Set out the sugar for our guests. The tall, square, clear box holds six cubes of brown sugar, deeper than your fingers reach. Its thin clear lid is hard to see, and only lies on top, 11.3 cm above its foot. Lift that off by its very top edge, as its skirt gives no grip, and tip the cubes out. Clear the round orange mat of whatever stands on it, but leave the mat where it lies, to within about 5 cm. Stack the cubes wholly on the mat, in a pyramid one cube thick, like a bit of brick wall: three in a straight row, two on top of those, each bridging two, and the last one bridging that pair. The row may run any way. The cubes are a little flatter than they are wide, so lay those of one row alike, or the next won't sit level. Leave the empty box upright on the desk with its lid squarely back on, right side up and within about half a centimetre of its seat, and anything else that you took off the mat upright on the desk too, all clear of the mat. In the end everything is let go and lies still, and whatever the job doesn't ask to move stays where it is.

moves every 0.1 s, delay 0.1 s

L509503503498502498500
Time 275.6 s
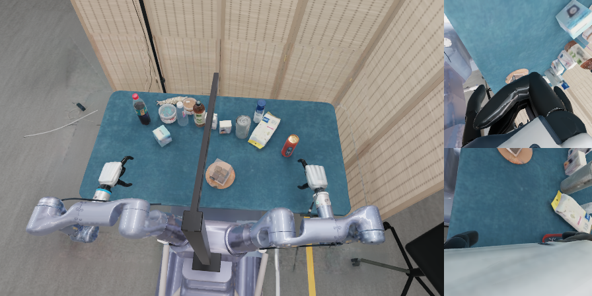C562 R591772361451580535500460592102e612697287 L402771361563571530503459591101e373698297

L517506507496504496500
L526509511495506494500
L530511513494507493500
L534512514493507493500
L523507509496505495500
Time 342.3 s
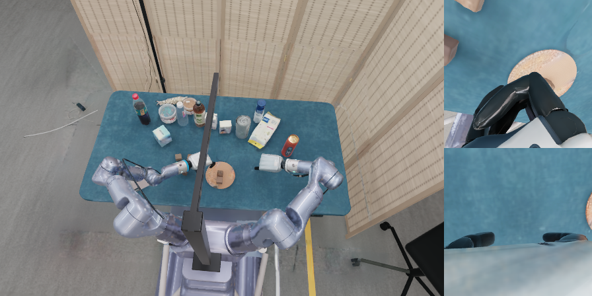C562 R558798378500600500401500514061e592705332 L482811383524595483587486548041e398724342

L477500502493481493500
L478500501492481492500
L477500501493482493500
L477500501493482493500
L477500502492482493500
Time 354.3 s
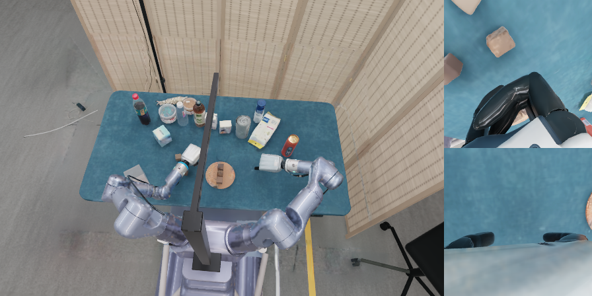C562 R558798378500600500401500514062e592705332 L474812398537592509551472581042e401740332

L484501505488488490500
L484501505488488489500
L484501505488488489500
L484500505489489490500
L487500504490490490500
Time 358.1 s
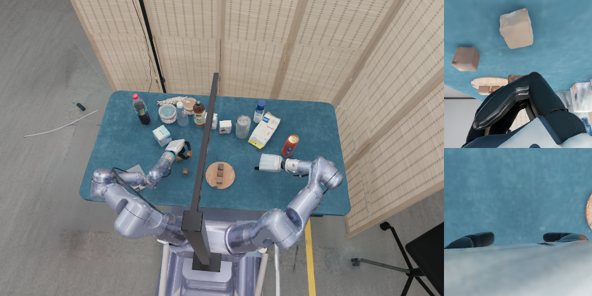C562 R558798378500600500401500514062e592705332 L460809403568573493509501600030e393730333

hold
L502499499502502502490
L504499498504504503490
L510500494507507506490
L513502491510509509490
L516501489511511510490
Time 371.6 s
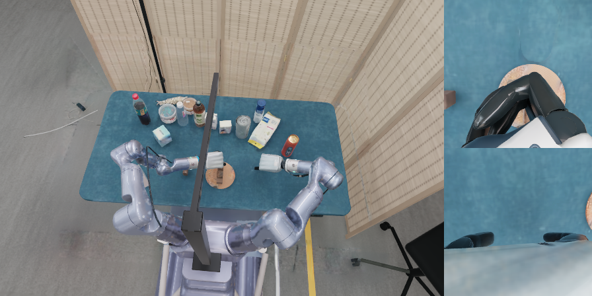C562 R558798378500600500401500514063e592705332 L497807390501596528600500496032e420714356

L514517490500502500490
L507520491
L503518492
L500513494
L500509495
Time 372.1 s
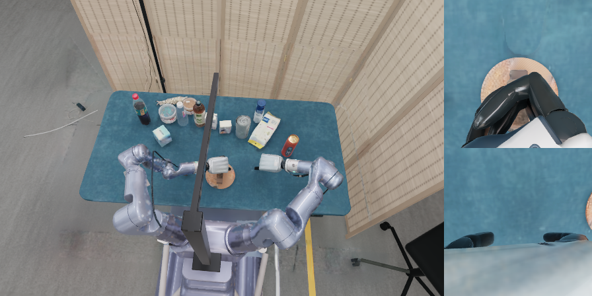C562 R558798378500600500401500514063e592705332 L502813387502596528600500494032e424720356

L500504497499500500521
L500502498499500500521
L500501498500500500517
L500501498500500500505
L500501498
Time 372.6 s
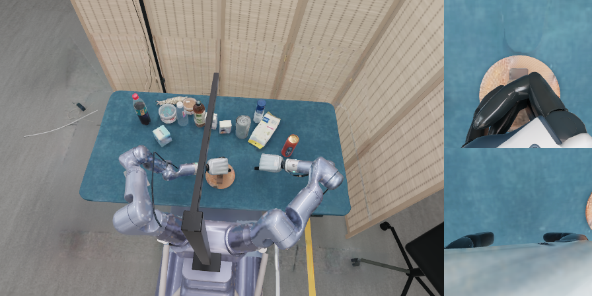C562 R558798378500600500401500514063e592705332 L502815386501596528600500494041e424722356

L501501498
hold
L500491498
L500481498
L488469500498500500490
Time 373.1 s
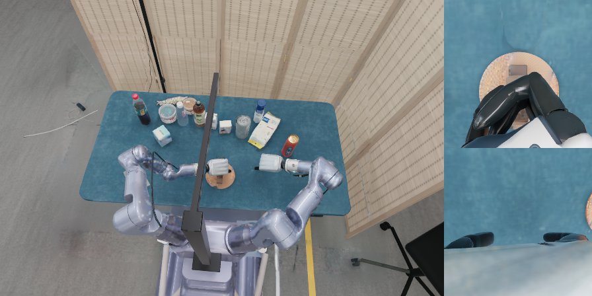C562 R558798378500600500401500514063e592705332 L502813385502596527600500493041e423720356

L476462499497500501490
L465479501497501502500
L462499501495501501500
L460509500496501501500
L473505500498501501500
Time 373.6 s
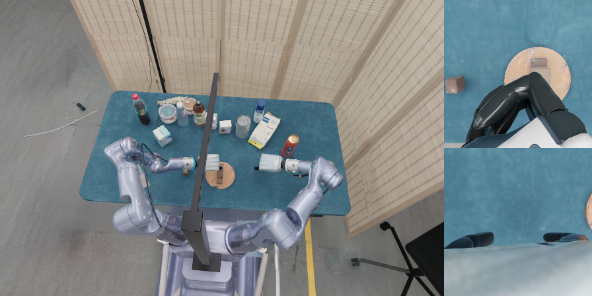C562 R558798378500600500401500514063e592705332 L489804384501598518600500493037e416707356

L474505500497501501500
L469507499495501500500
L461509500495501501500
L473506499497501501500
L475505499498501501500
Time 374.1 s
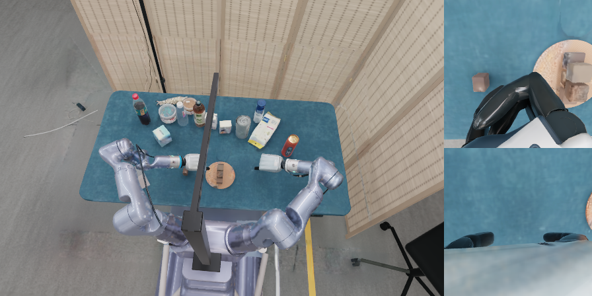C562 R558798378500600500401500514063e592705332 L474808383501600510600500492037e412708355

L475506498496501500500
L473508499496501501500
L481505498
L485504498498501500500
L489503498
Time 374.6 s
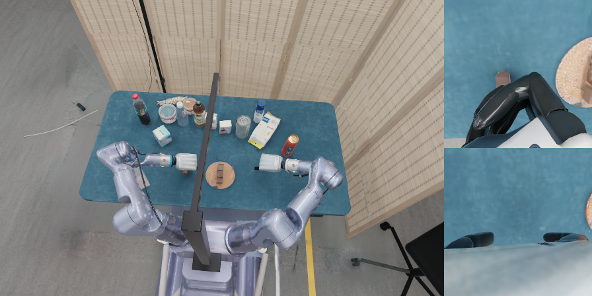C562 R558798378500600500401500514063e592705332 L463810383500600504600500491037e410710353

L491503499
L492503498498500500500
L492503498
L493502499
L493502499
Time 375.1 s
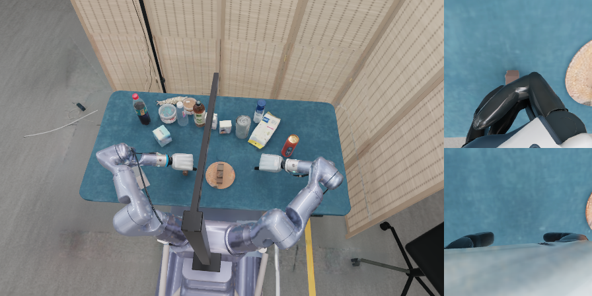C562 R558798378500600500401500514063e592705332 L458811383500600501600500491037e409712353

L493502499499501500500
L494502499
L497501499
hold
hold
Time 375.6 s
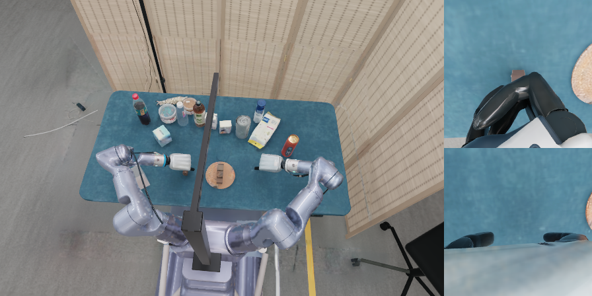C562 R558798378500600500401500514063e592705332 L456812383500600501600500491037e409714352

hold
L499506499
L499511499499499501500
L500518499
L500521500
L500518499
L501513498
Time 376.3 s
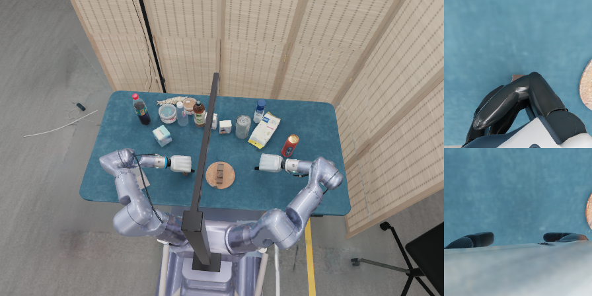C562 R558798378500600500401500514063e592705332 L456819383499600500600501492037e410720351

L501506500500500499465
L500503499500500499465
L500500500500501500482
L500500500500501500482
L500500500500500500482
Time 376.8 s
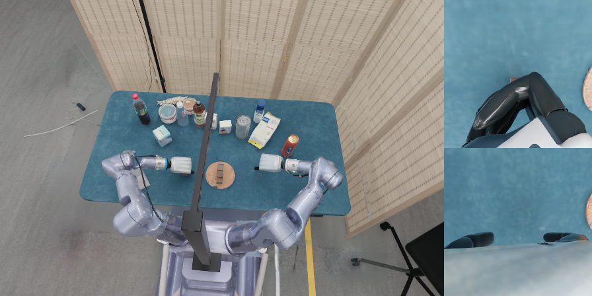C562 R558798378500600500401500514063e592705332 L456821383500600500600500491022e410724350

L500495500
L500490500
L499479503
L499471504
L499474505
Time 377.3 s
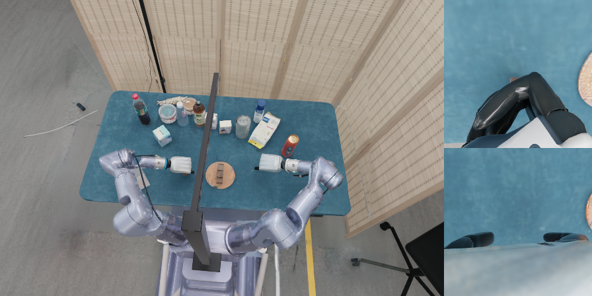C562 R558798378500600500401500514063e592705332 L456816381500600499600500491022e409719351

L499482505
L499491503
L499496503
L500499502
hold
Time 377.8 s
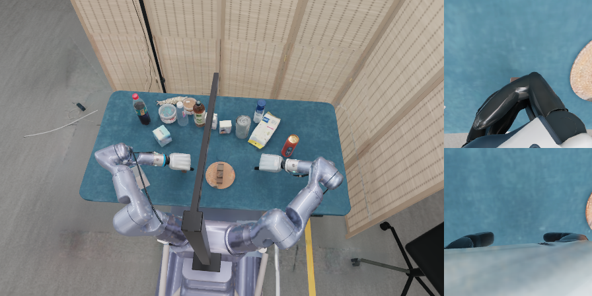C562 R558798378500600500401500514063e592705332 L456810382500600499600500491022e409711353

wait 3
L507498501
L514497501
L526495501
L533495501
L532494501
L531495500
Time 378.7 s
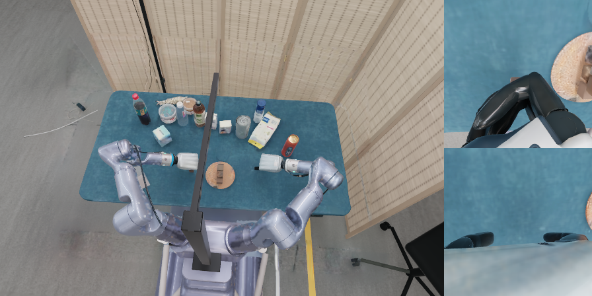C562 R558798378500600500401500514063e592705332 L467808382500600500600500491022e413708355

L533495501500499501490
L535494500
L534494501
L535495500
L535495499500499500490
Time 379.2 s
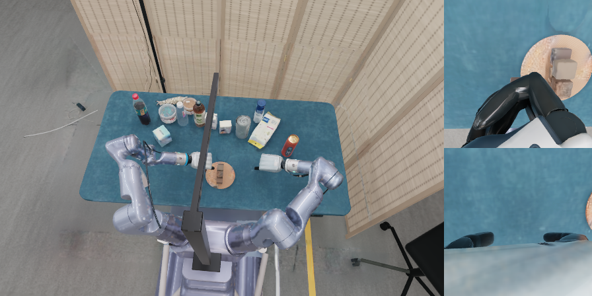C562 R558798378500600500401500514063e592705332 L483806382499600500600501492022e420704357

L535496498
L536496499
L534497498
L522506497
L511514497
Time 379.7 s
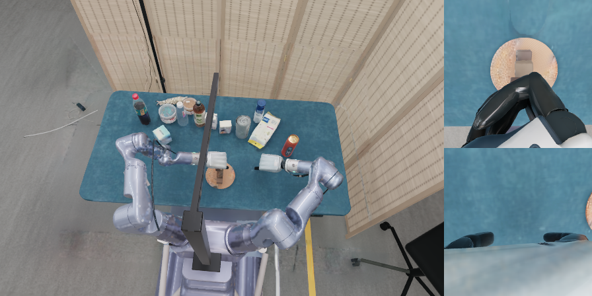C562 R558798378500600500401500514063e592705332 L500804382500600501600501493022e427703359

L503514498
L501509499
L499505499500500500521
L499502499500500500521
L500501498499500500517
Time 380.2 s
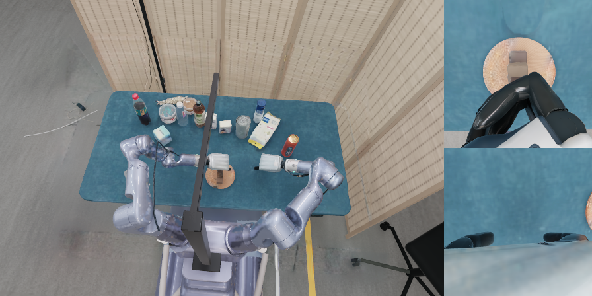C562 R558798378500600500401500514063e592705332 L502808382499600501600501493027e429707359

L500501498499500500505
hold
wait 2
L500492499
L500483500
L500465507
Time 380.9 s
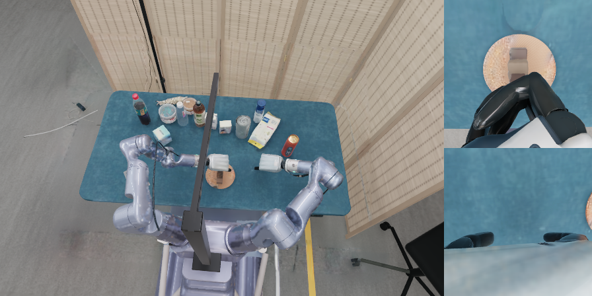C562 R558798378500600500401500514063e592705332 L502806381499600499600501493033e429705359

L500452512
L501449526
L501455535e505468496
L499468532503500500500e505480497
L500479522503501500500
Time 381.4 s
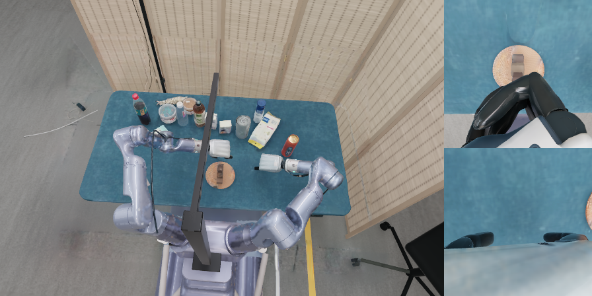C562 R558798378500600500401500514063e592705332 L502786390500600498600500494033e430689358

L500491509
L500495504
hold
hold
hold
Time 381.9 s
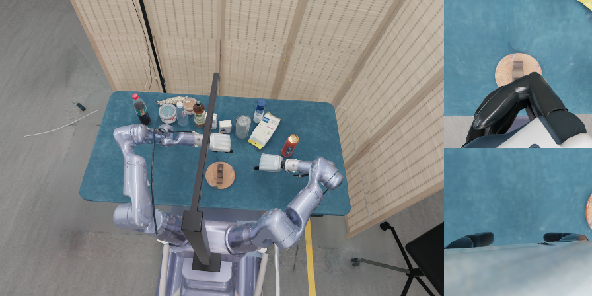C562 R558798378500600500401500514063e592705332 L503782394500600500600500493034e431687358

hold
hold
hold
hold
hold
